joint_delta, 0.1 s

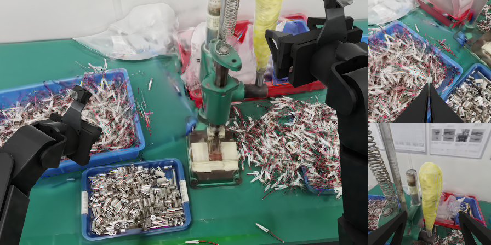R joints -37 6 5 -106 -16 4 65, 569 -153 384, 94 26 -23, 27 -96 0, 70. L joints 36 -23 -21 66 35 -30 -47, 598 188 120, 59 -48 -65, -63 -78 1, 2. Camera 114 58 803, 58 -6 -81, -10 -99 0

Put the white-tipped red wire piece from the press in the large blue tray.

R500500500500500500500501 L532488493418491457534498
